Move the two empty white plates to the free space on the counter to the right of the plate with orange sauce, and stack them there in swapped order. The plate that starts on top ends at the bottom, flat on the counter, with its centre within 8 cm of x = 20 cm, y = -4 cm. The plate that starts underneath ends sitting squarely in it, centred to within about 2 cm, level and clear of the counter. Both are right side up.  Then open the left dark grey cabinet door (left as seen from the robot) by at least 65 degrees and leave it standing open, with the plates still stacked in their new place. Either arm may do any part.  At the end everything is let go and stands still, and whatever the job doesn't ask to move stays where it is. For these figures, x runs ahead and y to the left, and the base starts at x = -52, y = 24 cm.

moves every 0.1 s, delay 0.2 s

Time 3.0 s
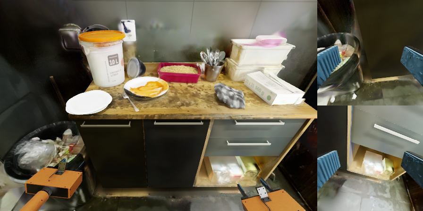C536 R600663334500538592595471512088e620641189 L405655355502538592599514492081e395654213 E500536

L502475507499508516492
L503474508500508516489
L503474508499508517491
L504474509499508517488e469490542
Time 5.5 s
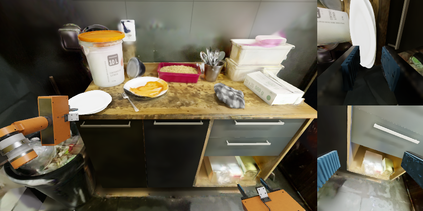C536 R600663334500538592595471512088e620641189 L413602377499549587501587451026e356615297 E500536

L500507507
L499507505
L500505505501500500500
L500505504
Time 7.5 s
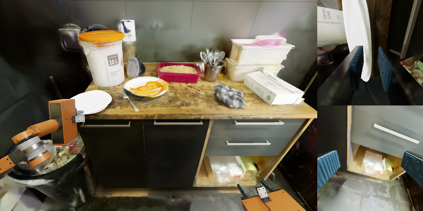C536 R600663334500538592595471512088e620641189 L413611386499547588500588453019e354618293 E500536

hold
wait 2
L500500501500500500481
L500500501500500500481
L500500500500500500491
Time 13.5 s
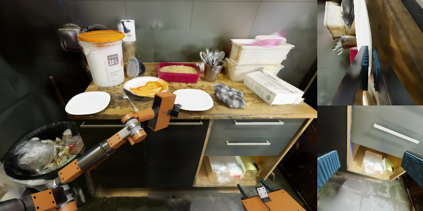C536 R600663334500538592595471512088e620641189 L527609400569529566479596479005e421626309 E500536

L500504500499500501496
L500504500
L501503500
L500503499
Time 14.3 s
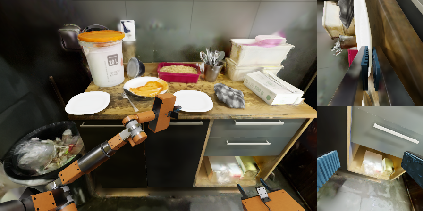C536 R600663334500538592595471512088e620641189 L527611400569530566479595479005e421627308 E500536

hold
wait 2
L500500500500501500514
L500500500500501500509
hold
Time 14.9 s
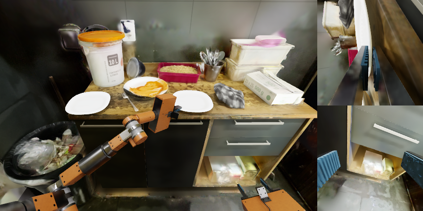C536 R600663334500538592595471512088e620641189 L528612399569530566479596479007e422628308 E500536

hold
hold
hold
hold
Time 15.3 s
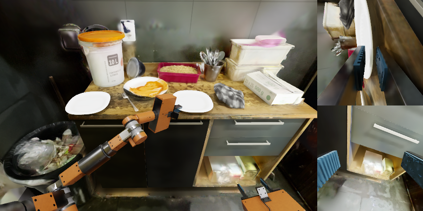C536 R600663334500538592595471512088e620641189 L528612399569529566479596479014e422628308 E500536

L495498496
L491497492
L491497491
L492498493
L484484485495500505512
L474469476491500510512
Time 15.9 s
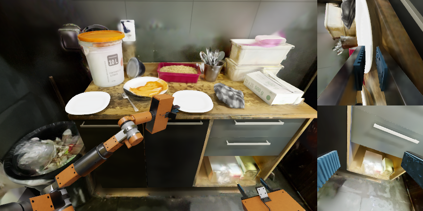C536 R600663334500538592595471512088e620641189 L524610397569529566479596480014e419628308 E500536

L485475486496500506505e497483515
L498490498e504498502
hold
hold
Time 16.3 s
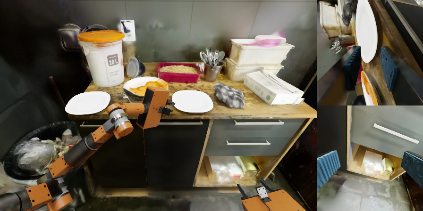C536 R600663334500538592595471512088e620641189 L517602390566541563470591472025e416622313 E500536

hold
L497499501e499501499
L486496506500498499500e498503497
L472491511499496498500e496506495
L459489515499495498500e494507494
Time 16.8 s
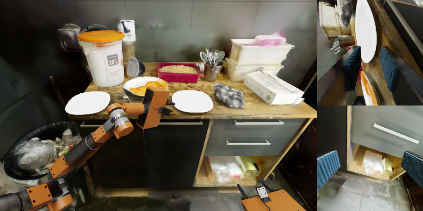C536 R600663334500538592595471512088e620641189 L516602391566541564471591472025e416623312 E500536

L447488517499493497500e492509492
L435489517499492497500e491511489
L425490515499492497500e490512488
L417493511499491497500e490513487
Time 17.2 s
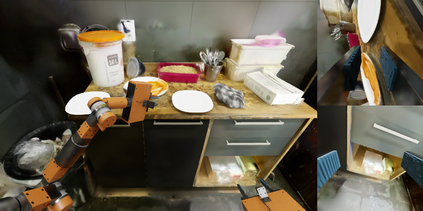C536 R600663334500538592595471512088e620641189 L496597397561540569476592468025e414627309 E500536

L412497506500490498500e490513485
L409500499500490499500e491513484
L409503492500490500500e491512484
L412506486500490500500e491512484
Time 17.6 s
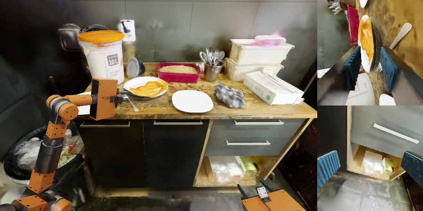C536 R600663334500538592595471512088e620641189 L459595401552539576484592464025e410632303 E500536

L418509480500490501500e493512484
L425510477501491502500e494511484
L435509475501492502500e494509486
L446509475500493502500e495508488
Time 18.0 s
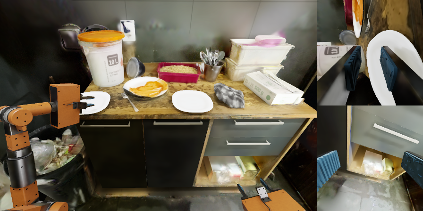C536 R600663334500538592595471512088e620641189 L422599394540539583487592462025e406637297 E500536

L457508477500494503500e497506490
L469506482500496502500e498505492
L483504490500498501500e499503495
L494501497e500501497
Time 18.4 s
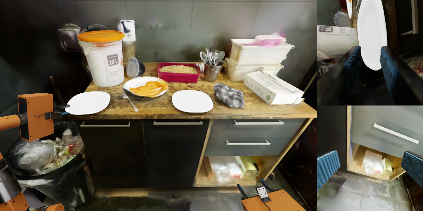C536 R600663334500538592595471512088e620641189 L400602383531540586488591462025e404640292 E500536

hold
hold
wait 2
L501504503502500500490
L502507505504501500490
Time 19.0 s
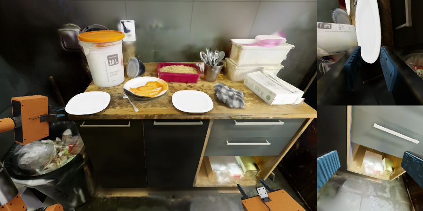C536 R600663334500538592595471512088e620641189 L397603382529541587487591461025e404641290 E500536

L502509505504501500500
L501508505503501500500
L502508504502501500500
L502507504502500500500
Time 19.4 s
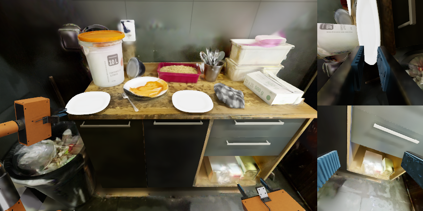C536 R600663334500538592595471512088e620641189 L398605384530536588486593467017e406644287 E500536

L502506503502501500500
L501505503502501501500
L501504503502500501500
L501504503502500500500
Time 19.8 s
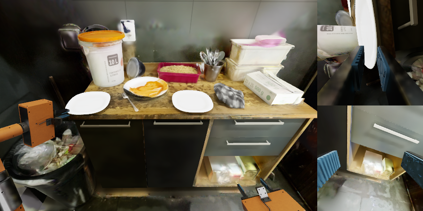C536 R600663334500538592595471512088e620641189 L399608385531533589486594470016e408646284 E500536

L501504502502501500500
L501503501
L501501502
L501500503
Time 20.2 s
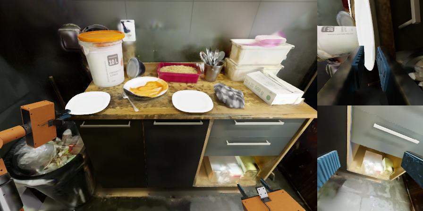C536 R600663334500538592595471512088e620641189 L399609386531530590485595473016e409647281 E500536

L501500503
L501500504
L501500504
L501500503e506498504
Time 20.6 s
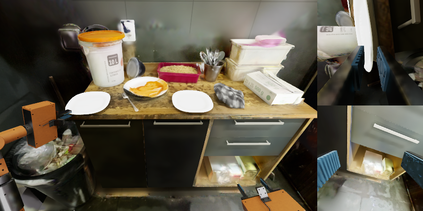C536 R600663334500538592595471512088e620641189 L399610387532530590485595473016e409647281 E500536

L502500503e506498504
L502500504
L501501504
L501500503
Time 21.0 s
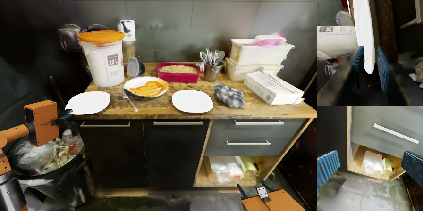C536 R600663334500538592595471512088e620641189 L400610389532530590485595473016e410646283 E500536

hold
hold
hold
hold
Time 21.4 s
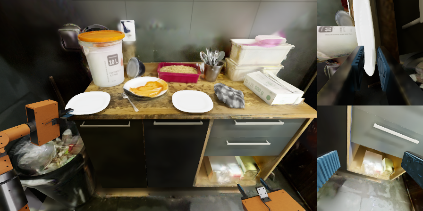C536 R600663334500538592595471512088e620641189 L400611390532530590485595473016e411646283 E500536

L501501502
L501502504
L501502502
L501502501
L500501501500500500484
L500500500500500500484
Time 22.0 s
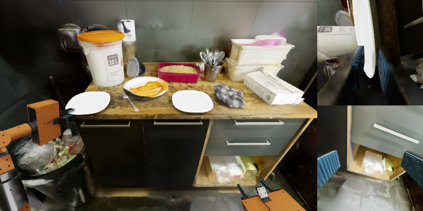C536 R600663334500538592595471512088e620641189 L401611391532530590485595473016e411646283 E500536

L500500500500500500493
hold
hold
hold
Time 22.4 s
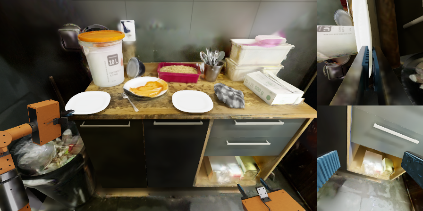C536 R600663334500538592595471512088e620641189 L400612391531531590485595473004e411646283 E500536

L500495500501500499497
L500490500503500499497
L504479497
L508470495
L519465496
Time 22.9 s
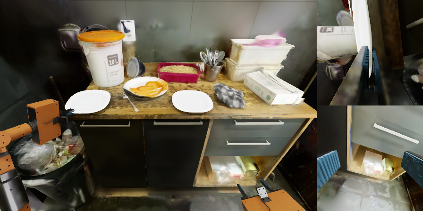C536 R600663334500538592595471512088e620641189 L401609391532529590485596474004e412645284 E500536

L528466496
L535466496
L538465497
L541464497501502499497
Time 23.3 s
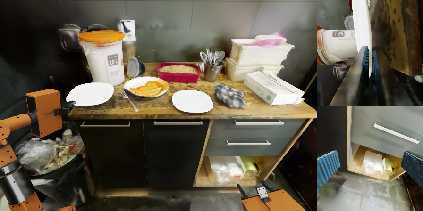C536 R600663334500538592595471512088e620641189 L410596389531529590485595474004e417640292 E500536

L540465496
L539465496
L540465496
L523479497
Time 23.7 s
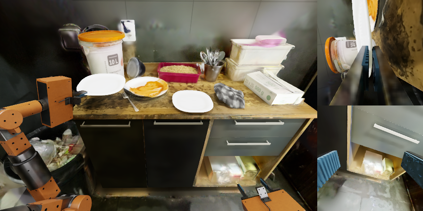C536 R600663334500538592595471512088e620641189 L426582387532529590485596475004e428632301 E500536

L507493499
hold
hold
hold
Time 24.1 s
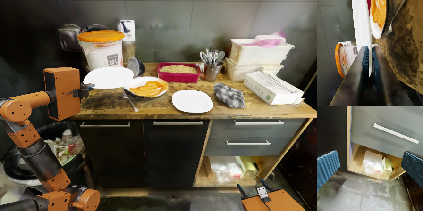C536 R600663334500538592595471512088e620641189 L435575386533528590485596475004e434627305 E500536

hold
L504501503499500499497e500499501
L514504511497500498497e502500500
L529509519495500497497e506500498
L545514525494499497497e510501496
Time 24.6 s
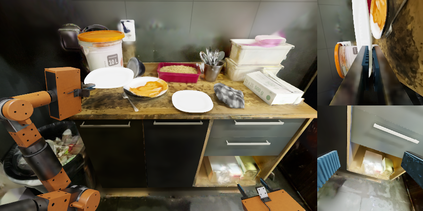C536 R600663334500538592595471512088e620641189 L436575388533529590486596474004e435627304 E500536

L559518528494498498497e512502494
L570523527494499499497e514501494
L580525523496499500497e516501493
L588526516e517501492
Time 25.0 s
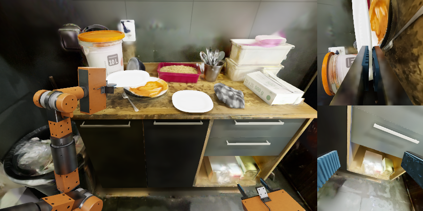C536 R600663334500538592595471512088e620641189 L457581399532535588491594466004e439627303 E500536

L593526507501502502497e517501491
L593525498503503503497e517500492
L589524490504504503497e516500492
L580522484506506503497e514500492
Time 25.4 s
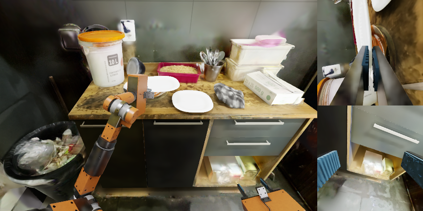C536 R600663334500538592595471512088e620641189 L496592405532536588490593466004e446627300 E500536

L567518482506506502497e511500493
L549514484504504502497e509499495
L528508490502503501497e506499497
L511502496e502500499
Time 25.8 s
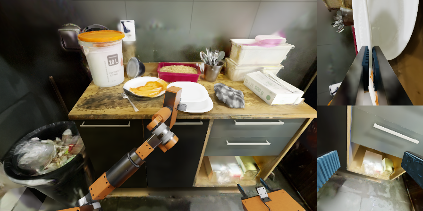C536 R600663334500538592595471512088e620641189 L528601399537530588485595474004e451627297 E500536

hold
hold
hold
hold
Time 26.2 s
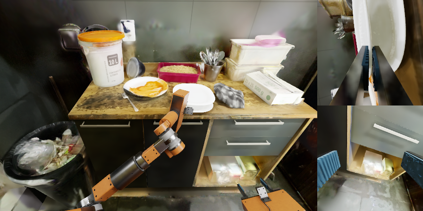C536 R600663334500538592595471512088e620641189 L533602397539529588484596476004e452627296 E500536

L500502500
L500505500499500501497
L500506500498500501497
L500504500e494496508
L500503500499500501497e493496509
L500503500499500501497
